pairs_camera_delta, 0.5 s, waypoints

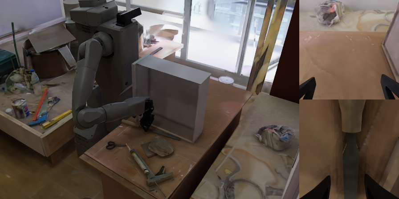R -17 198 1973, -1 82 57, 42 -51 75, 46. L 268 -11 2083, 77 60 -22, -56 47 -68, 89. Camera 1299, 0 -83 -56

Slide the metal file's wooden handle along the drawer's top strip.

R: position x=+3 y=+11 z=+2 rotation rx=-0.1 ry=+1.0 rz=-0.2 grip=-1 | L: position x=-1 y=+0 z=-2 grip=-1
